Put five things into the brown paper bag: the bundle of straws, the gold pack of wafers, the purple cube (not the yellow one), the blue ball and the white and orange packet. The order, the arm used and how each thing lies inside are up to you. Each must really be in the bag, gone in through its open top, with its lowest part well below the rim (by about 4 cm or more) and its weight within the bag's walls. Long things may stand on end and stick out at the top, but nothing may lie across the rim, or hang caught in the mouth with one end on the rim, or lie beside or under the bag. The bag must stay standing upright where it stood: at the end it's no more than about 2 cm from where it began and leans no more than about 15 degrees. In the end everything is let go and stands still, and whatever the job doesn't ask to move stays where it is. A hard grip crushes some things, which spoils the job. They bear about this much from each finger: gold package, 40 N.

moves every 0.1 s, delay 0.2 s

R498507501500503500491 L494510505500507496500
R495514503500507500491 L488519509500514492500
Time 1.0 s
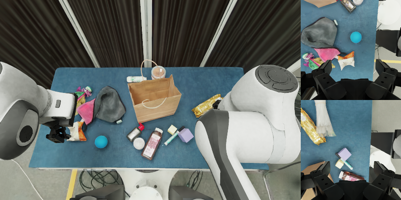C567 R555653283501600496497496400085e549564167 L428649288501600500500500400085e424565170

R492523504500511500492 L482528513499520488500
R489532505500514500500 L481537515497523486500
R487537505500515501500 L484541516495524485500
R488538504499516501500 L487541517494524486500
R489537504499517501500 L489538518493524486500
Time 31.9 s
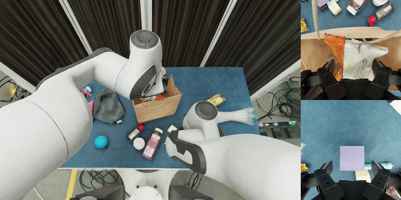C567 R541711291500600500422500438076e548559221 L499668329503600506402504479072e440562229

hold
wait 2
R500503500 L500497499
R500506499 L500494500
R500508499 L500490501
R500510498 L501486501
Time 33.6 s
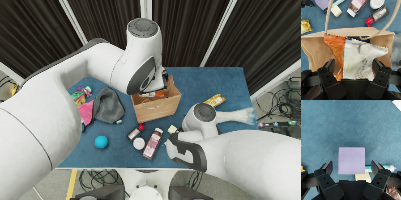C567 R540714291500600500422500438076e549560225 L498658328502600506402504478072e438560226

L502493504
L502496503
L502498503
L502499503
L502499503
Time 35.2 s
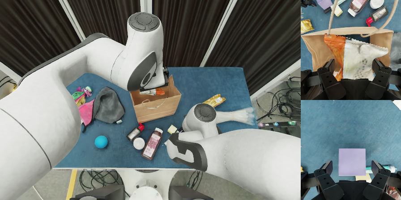C567 R541714291500600500422500438076e549560225 L499656329502600505402503478072e438560226

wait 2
R501499500500500500460 L495485497
R500499500500500500460 L491471496500499500490
R500499499500500500460 L477468491
R500499499500500500460 L464470487500498500490
R500499500500500500460 L454476483
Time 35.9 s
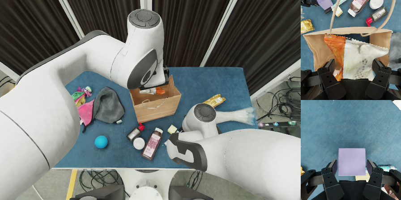C567 R541714291500600500422500438044e549560225 L497650329502600505403503478072e436560224

R500499499500500500460 L448489479499498500490
R500499499500500500460 L446501475
L446510473
L461510477
L463513478500500499490
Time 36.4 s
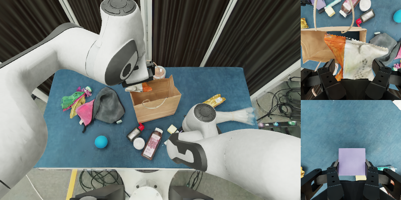C567 R541714291500600500422500438044e549560225 L482646326501600503403502474071e431558218

L462514479
L457518479502499499490
L465514482
R500490500 L464515481
R500482500 L462516480502500499490
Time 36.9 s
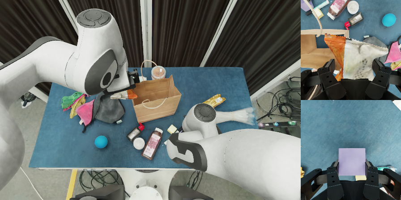C567 R541714291500600500422500438044e549560224 L469651321500600501404501472071e427557212

R500474500 L458520479
R500477499 L466516482
R500470498 L465517482502500498490
R500465497 L464519481
R500459497499499500490 L460522479502500499490
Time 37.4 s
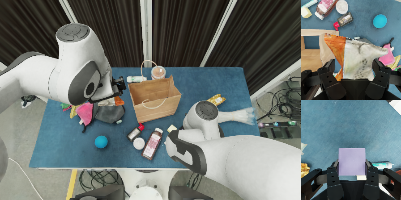C567 R541707291500600501421500439044e547558215 L456657317501600500405500470071e424557207

R500467498 L468517482
R499464500500500500490 L468519481
R498462500500501500490 L467520481502500499490
R498458501 L462524480
R498467502 L470519482
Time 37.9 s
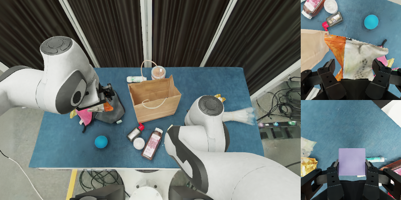C567 R541695291501600501420501440044e545557202 L445663313500600499405500468071e422557205

R496464505499501501490 L469520482502500499490
R495462506499502502490 L468521481503499499490
R494458507498503502490 L464524480
R495467507499503502490 L472519482
R493465508499503501490 L471521480502500499490
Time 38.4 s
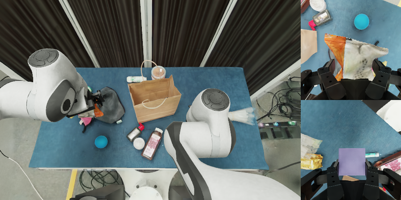C567 R540683291501600501419501441044e543558190 L433671310500600498406499466071e420557204

R491464508498504501490 L470522480
R489459510498504501490 L466526480502500499490
R491467509498503501490 L474521483
R490466511499503501490 L473523483502500499490
R488466512498504501490 L472526483501500499490
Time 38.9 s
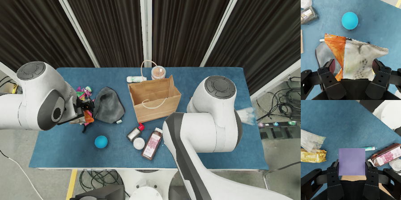C567 R537669294500600502417501444044e542559184 L421679305500600497407499463071e419557204

R486462514498504501490 L467531482
R488470512498503500490 L474527486
R485470515498503500490 L473530486501500500490
R483470516498504500490 L472532486501500500490
R480467519498504500490 L468536485500499500490
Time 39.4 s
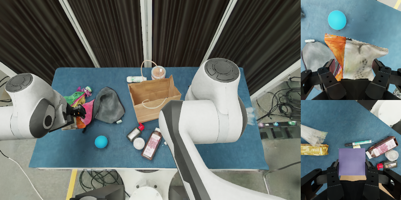C567 R534659297500600502416501446044e542560182 L411686301501600497408500462071e418557206

R484475517498503500490 L475529486
R482477521497503500490 L474531486
R479480525497504500490 L474533486
R475479529496505500490 L470538485501500500490
R481486526496503500490 L477531486
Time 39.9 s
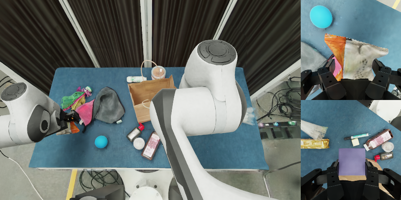C567 R527647302500600504414502450044e542559184 L400696298500600496408499461071e418558213

R479488529496503500490 L479534486
R477490533496503500490 L480537487501498499490
R475490536496504500490 L479540487
R471493540496504499490 L482543487
R471497542496504499490 L486543488500499500490
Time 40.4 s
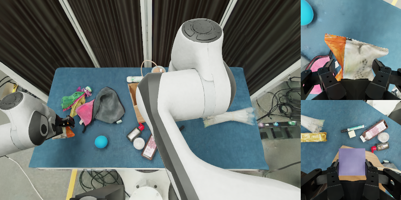C567 R518642309499600504412501452044e542558191 L392706295501600496409499459071e418559223

R473500541496504498490 L491539490
R482502534496503498490 L494529493
R486506530496502498490 L496522496
R490508526496502499490 L496515499
R492509523497502499490 L496511500
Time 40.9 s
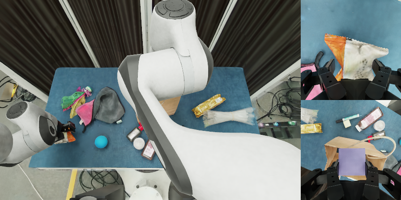C567 R507641319499600503410500455044e542557203 L389718292501600495409499459071e420563236

R493508521497502498490 L495509499
R494507520498502498490 L495509498
R495506520498502498490 L495509498
R495506519 L496509498
R496506519 L496508498
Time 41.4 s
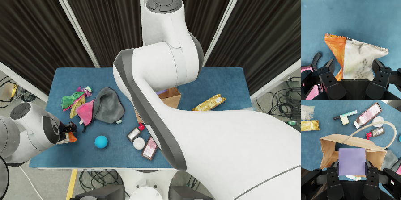C567 R504643323499600501410499457044e542558210 L389720293501600495409499459071e420565240

R496507519 L496508498
R497506518 L495507498
R498505517 L495506498
R499504515 L495505497
R500503514 L495504497
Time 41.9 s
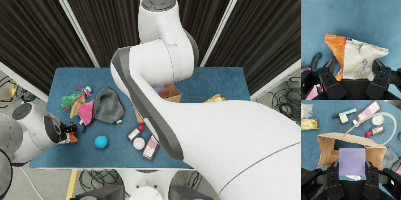C567 R502645325499600500410499457044e542558213 L390722293501600495409499459071e420565241

R501502513 L495504497
R501502513 L496503497
R501503511 L498503497
R501503508 L500501498
R501502504 L501500498
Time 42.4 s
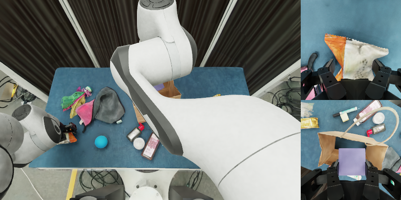C567 R502645327500600501409500458044e543558216 L388723293501600496409499459071e420566242

L501499499
R502498498 L501499499
R502497497 L501499499
R502497497 L501499499
R503498497 L501499499
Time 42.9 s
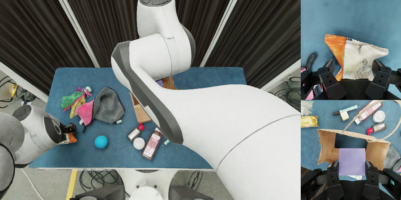C567 R501646329500600499409500458044e543559219 L388723293501600496409499459071e420566243

R503498497 L501499499
R503499497 L501499499
R502499497
R501499497
R501500497
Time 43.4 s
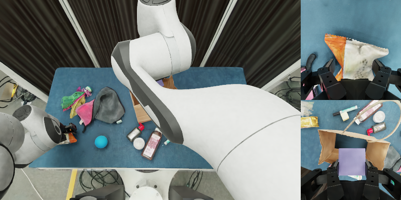C567 R502645329500600499409500458044e543559219 L388723292501600496409499459071e420566243

R501501498
R501502498
R501502498
R501502499
hold
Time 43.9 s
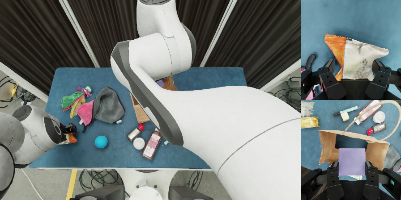C567 R502645328500600500409500458044e543559218 L388723292501600496409499459071e420566243

hold
hold
hold
R499510501501500499490 L501499500500500499514
R499520501501499498490 L501499499500500499514
R503534502503499493490 L501499499499500500514
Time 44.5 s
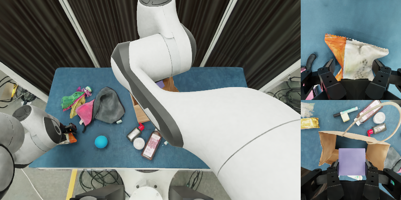C567 R502646328501600499409500458044e543559218 L388723293501600496409499459071e420566243

R505544503503500488490 L500500499499500500510
R506551505504500486490 L500499498493500497500
R504554506503500485490 L500499497487499494500
R499542507502500490490 L499498499487500495500
R498542507501500493490 L495497504486499495500
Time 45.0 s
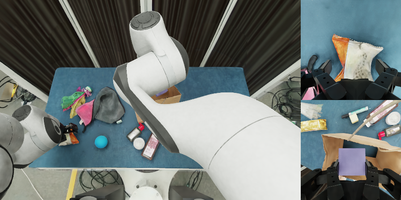C567 R507659327517598504411517458044e543559220 L390723291504600492409501459085e420566242

R499542509502500494490 L495499505483499495500
R499536508502500495490 L495501504484499497500
R499542507501501496490 L491504504482499497500
R499546506501501497490 L489508502480500497500
R498540507 L488510501482500499500
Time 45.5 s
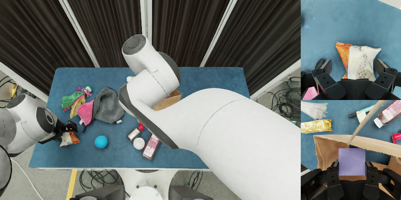C567 R510673328527596507413527458044e543562228 L392719290516596476409505459085e419567244

R498541506500500498490 L486511501481500499500e494524538
R499538507500500498490 L485511500481500499500e493526538
R498535507500500498490 L486510500481500498500
R497532506501501498490 L486510502481500498500
R496528506 L487510502482500499500
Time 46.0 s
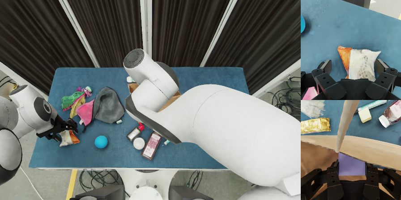C567 R512684329530595507415530458044e543564234 L392719289523589460409505459085e418571250

R496524506 L488510502483500499500
R496521505500500499490 L488510502485500500500
R496516505e491507511 L488510502488500501500
R496515505e490507510 L488509501488501501500
R495515505 L488508501487501501500
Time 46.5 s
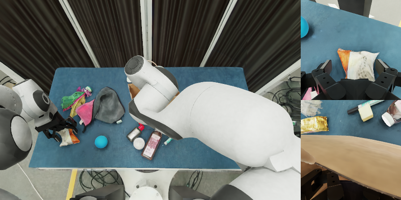C567 R513691329532594507415532458044e543566239 L392720289528581448409505458085e417576257

R494516504500501500490 L489507500485501500500
R495518504 L488508501484501499500
R496517504 L487509502487501501500
R496515504 L487510502490501502500
R496512505 L487510501492501503500
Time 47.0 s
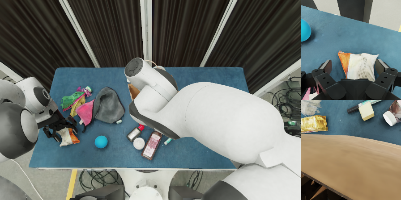C567 R513693329533594507415533458044e542567240 L392719289532573440409505458085e416580262

R495510505 L489508500494501504500
R495509505 L489506500494501504500
R495508504 L489505501495501504500
R496506504 L491505501495501503500
R497502505 L494506502497500502500
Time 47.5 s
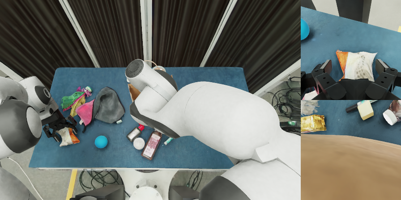C567 R512696329532594507415533459044e541567241 L390720289531571437409502458085e415584265

R499500505 L497505501
R500498504 L499502500
R501498502
L500497499
R501499498 L501497500
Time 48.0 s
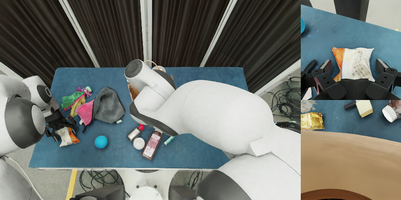C567 R512697331532594508415532459044e541568243 L389723289529570435409499458085e415586267

R501499498 L501497500
R501499498 L501497500
R501499498 L501497500
R501499498 L501497500
R501499498 L501497499
L501497499
L501498498
L501499498
L501500497
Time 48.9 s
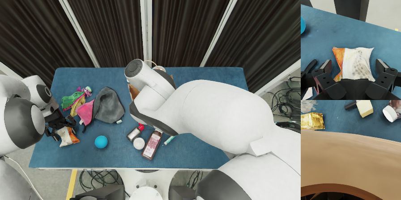C567 R512697331533594507415533459044e541568243 L389722290529570435409500458085e414586267

L501501497
L501501497
L501501498
hold
hold
hold
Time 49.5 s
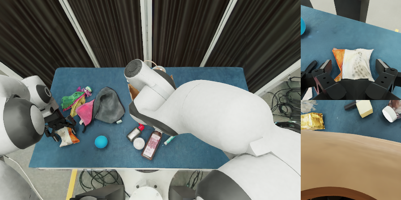C567 R512696330533594507415533459044e541568243 L389722289530570435409500458085e414586266

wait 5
R501499500500500499518 L500502501
R500500500500500499518 L500504501
R500500500500500500518 L500505502
R499500500501500500511 L500506502
L500505502
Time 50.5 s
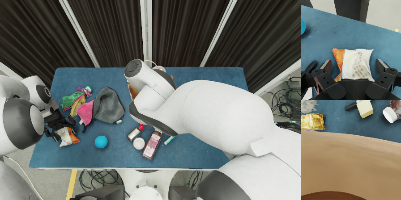C567 R512696330533594507415533459062e541568242 L389722289529570435409500458085e414585266

L501505502
L501505502
L501505502
L500505501
L500504501
L499504501
L500503501
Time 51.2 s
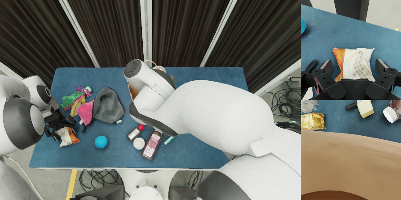C567 R512696330533594508415533458062e541568242 L389722289529571435409500459085e415586266

L500502502
L500501503
L500500503
L500499503
L500499503
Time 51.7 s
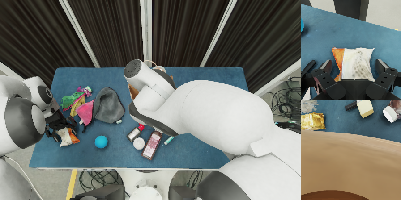C567 R512696330533594508415533459062e541568242 L389723289529570435409499459085e414586267

L500500503
hold
hold
hold
hold
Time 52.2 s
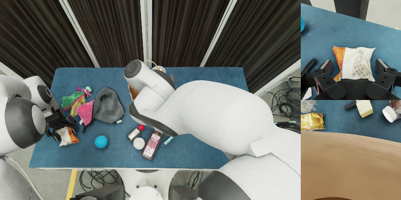C567 R512696330533594508415533459062e541568242 L389723290529571435409499459085e414586267

hold
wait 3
L500498499499500500460
L500498499499500500460
L500499499499500500460
L499501499500500500460
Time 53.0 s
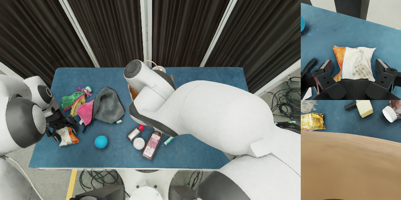C567 R512696330533594508415533459062e541568242 L389723290529570435409500458073e414587267

L500501498500500500460
L500500498500500500460
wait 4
R498485500499500501500 L500488499
R496470499499500503500 L500477499
R492448498498500505500 L502460500501500500490
